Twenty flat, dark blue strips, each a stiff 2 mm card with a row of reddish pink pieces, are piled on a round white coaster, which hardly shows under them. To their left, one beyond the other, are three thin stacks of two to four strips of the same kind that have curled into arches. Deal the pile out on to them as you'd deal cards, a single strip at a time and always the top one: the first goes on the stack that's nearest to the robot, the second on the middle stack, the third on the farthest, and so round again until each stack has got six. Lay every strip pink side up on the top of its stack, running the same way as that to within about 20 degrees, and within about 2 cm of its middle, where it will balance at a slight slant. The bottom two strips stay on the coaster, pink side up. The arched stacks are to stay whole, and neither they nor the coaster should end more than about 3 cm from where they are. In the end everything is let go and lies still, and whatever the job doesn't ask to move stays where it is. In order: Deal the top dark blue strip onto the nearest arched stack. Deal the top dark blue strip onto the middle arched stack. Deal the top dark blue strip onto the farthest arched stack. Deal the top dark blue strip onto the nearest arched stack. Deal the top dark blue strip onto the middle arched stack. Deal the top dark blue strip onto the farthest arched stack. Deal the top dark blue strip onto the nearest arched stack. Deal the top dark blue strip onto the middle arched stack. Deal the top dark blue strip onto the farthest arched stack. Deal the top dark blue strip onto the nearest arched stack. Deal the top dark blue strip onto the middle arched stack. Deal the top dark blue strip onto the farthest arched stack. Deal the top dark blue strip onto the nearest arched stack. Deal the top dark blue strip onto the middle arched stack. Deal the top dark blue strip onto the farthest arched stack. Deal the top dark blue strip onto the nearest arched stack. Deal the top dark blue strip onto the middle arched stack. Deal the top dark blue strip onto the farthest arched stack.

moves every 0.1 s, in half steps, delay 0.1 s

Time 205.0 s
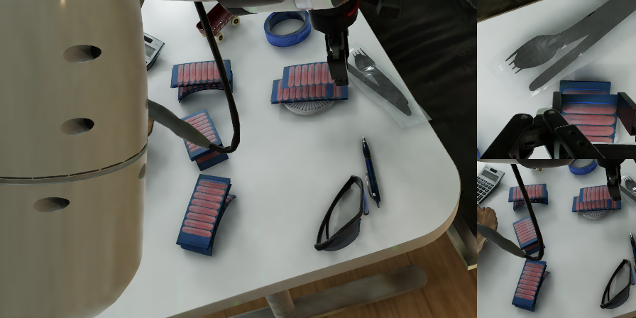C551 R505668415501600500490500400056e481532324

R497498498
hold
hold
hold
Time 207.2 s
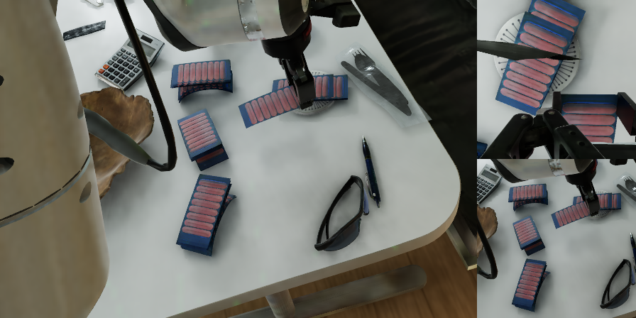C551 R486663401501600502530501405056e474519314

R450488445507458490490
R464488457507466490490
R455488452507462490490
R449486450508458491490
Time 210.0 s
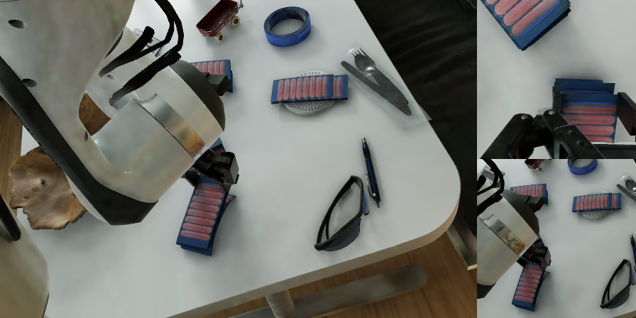C551 R448667365506599512595498468056e458509302

R490504519
R491504521
R491504521
R492504516503502502514
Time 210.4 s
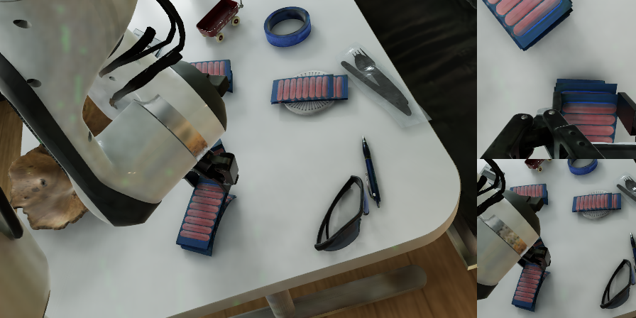C551 R448668366506599513595499468056e458509303

R493504510502500501514
R497502505500500500514
R499500502500500500505
hold
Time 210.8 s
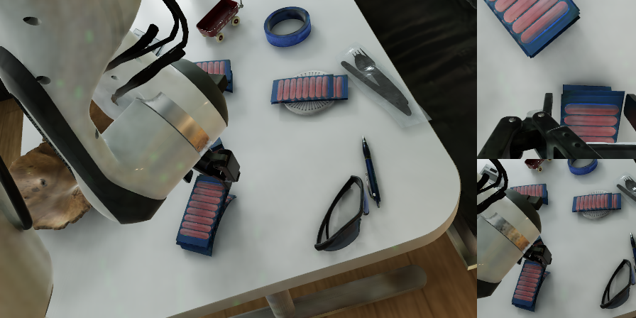C551 R447668368505599514595500467070e459510304

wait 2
R503484502500502500500
R505472503500506500500
R517466525499520502500
R532462542497534501500
R546470557494544501500
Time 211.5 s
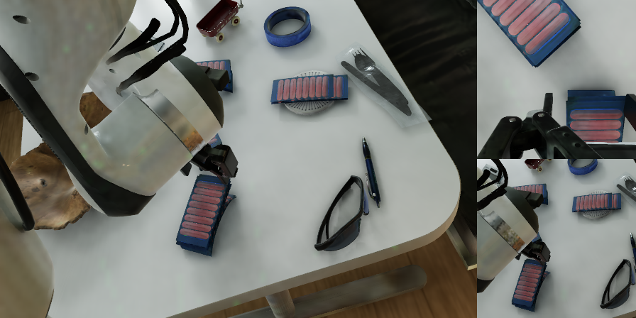C551 R447666371504599514592502461070e459509304

R548478565493548503500
R547488567493550503500
R542498568491550506500
R538506570490554508500
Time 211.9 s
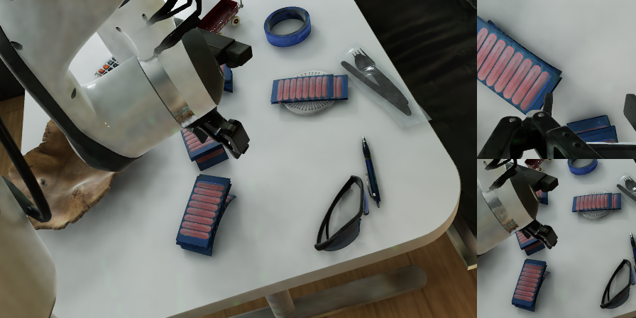C551 R454662381507599513580502439070e460510304

R537510572492556509500
R534512575492556509500
R535512574492556509500
R535512574491556511500
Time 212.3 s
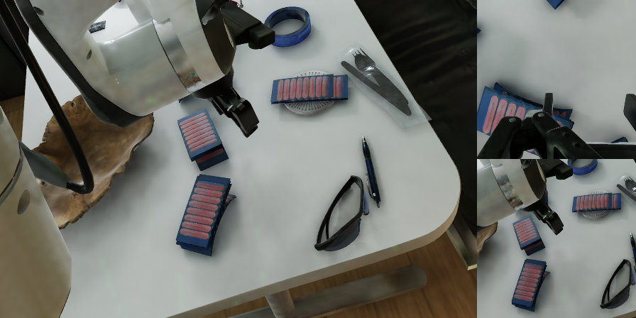C551 R461662392507599510560504420070e463513309

R534510575491558511500
R532510576491558511500
R531510577491556511500
R527518575491556511500
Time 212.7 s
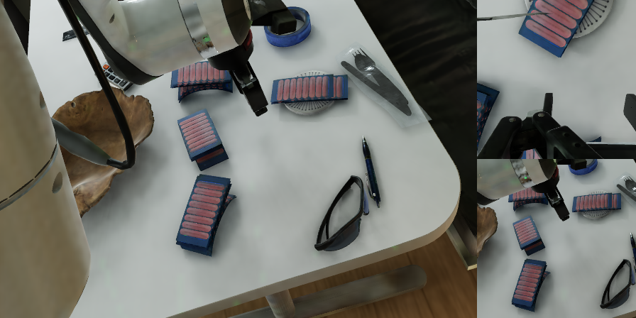C551 R468662403506600506535504406070e466518315

R526526574491556511500
R514526552492540509500
R506536542492536509500
R501542532492534509500
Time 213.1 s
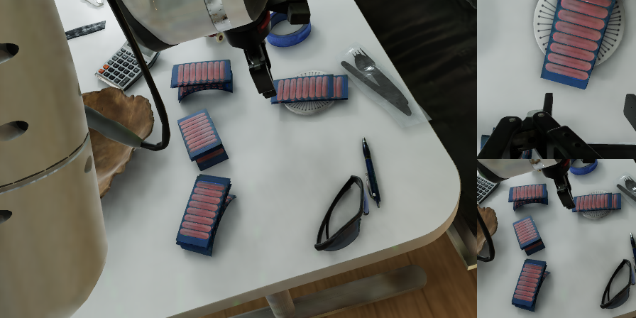C551 R473664413504600504510504401070e469524321

R499542528492534509500
R496534521493526507500
R494530513493518507500
R491528506494512506500
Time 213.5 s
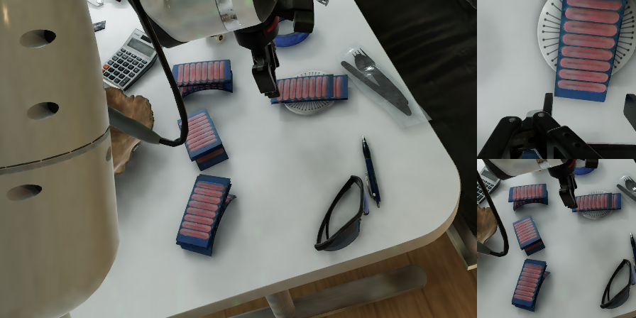C551 R475670417503600502496503400070e470529326

R489524502494510506500
R490522501494508506500
R490522501496508507500
R490522501497508505500
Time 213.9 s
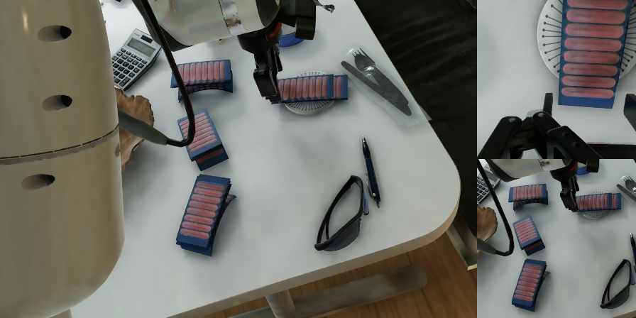C551 R475673418503600501492502400070e470532328

R490522501497508505500
R489516502497506505500
R486510503498504506500
R489506502498504506500
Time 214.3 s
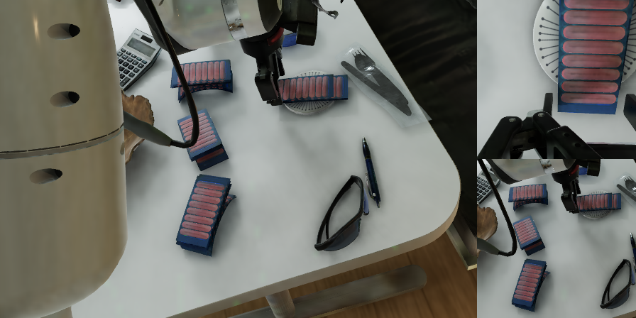C551 R476676418502600500490501401070e471534329

R489502502498504506500
R489502502499504504500
R488502500
R490502501
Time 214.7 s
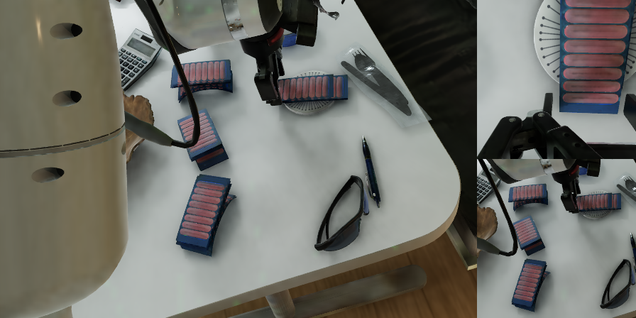C551 R475676418502600500488501401070e470534329

R493502500
hold
hold
hold
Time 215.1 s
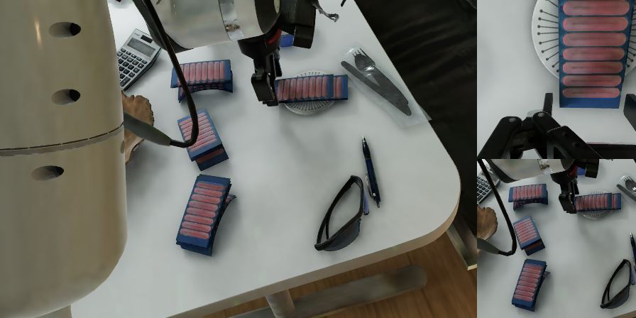C551 R474677419500600500487500401070e470534330

hold
hold
hold
hold
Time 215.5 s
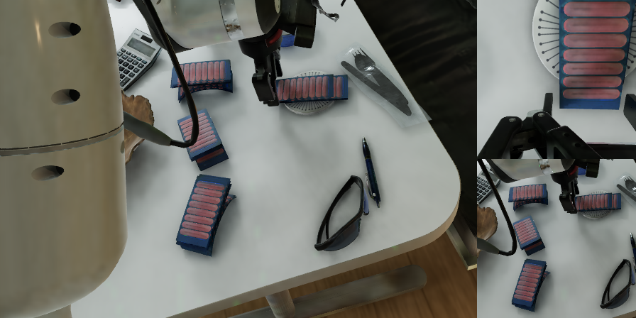C551 R474677419500600500487500401070e470534330

hold
R501500498499500502493
R501500498499500502493
R501500498499500502477
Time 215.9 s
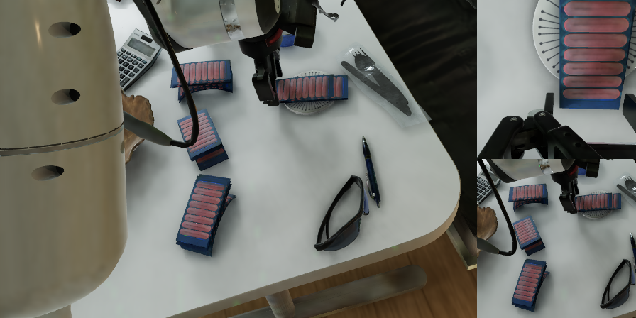C551 R474677419500600500488500401065e470534330

R501500498498500499483
R501500498498500499485
R501500498498500499489
R501490498500500500489
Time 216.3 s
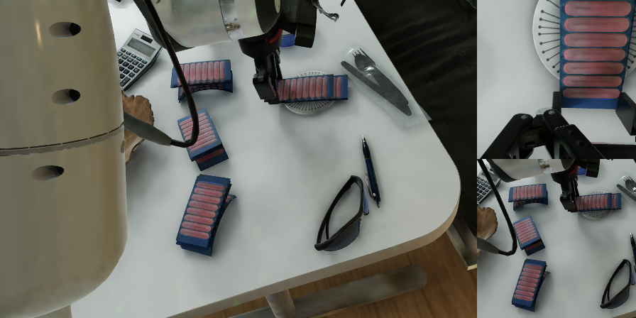C551 R474677418500600500488500401056e470534330

R500480500500500500489
R500462500
R499444497
R498442496
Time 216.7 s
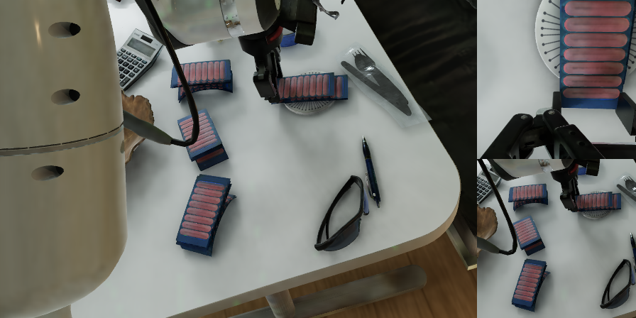C551 R475675419500600500488500401056e470534329

R496444492
R493460488
R494474487
R494484484
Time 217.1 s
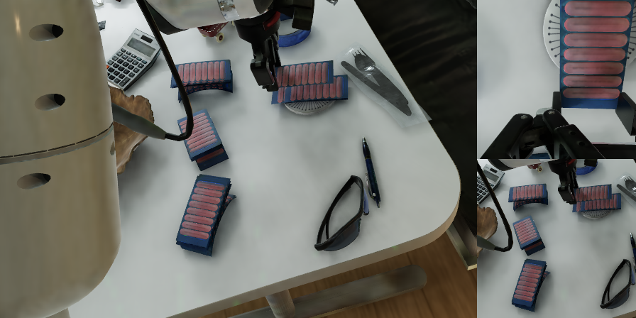C551 R475669420501600500488500401056e469531328

R494488484
R494488484
R493488486
R494488484
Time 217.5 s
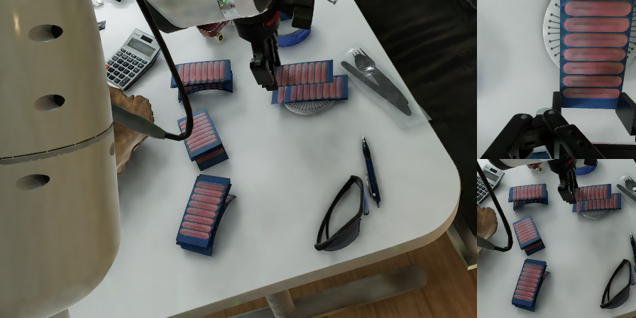C551 R475669420501600500488500401056e469531327

R496488488
R498492492
R499496494
hold
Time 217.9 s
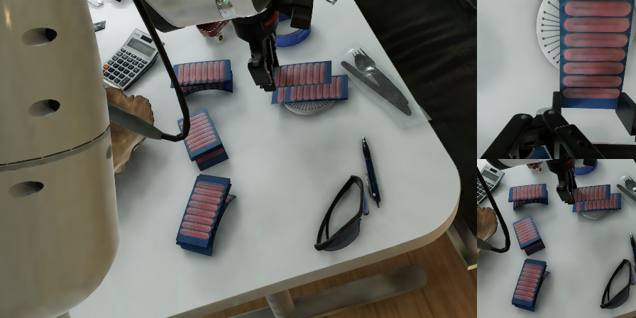C551 R474668418500600500488500401056e469529326

hold
R499502504
R501502506
R501502506
R501502506
R501502506
R501502506
R501502506
R489492502501510498490
R476484501499520497490
R457476496498536496490
